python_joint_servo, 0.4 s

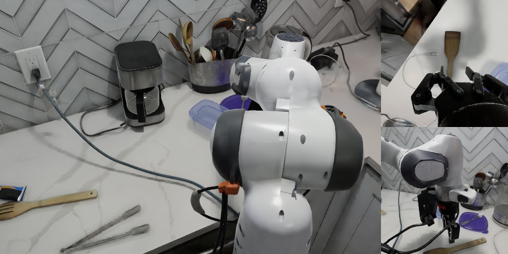R joints -13 2 -16 -119 3 122 10, 483 -266 98, -1 2 -100, 66 76 1, 66. Camera -231 202 896, 70 -21 -68, -29 -96 0
arm.servo_j([-0.233, 0.036, -0.284, -2.076, 0.051, 2.123, 0.170])
arm.gripper.move(0.066)

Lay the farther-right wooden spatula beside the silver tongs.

arm.servo_j([-0.231, 0.061, -0.283, -2.070, 0.042, 2.153, 0.195])
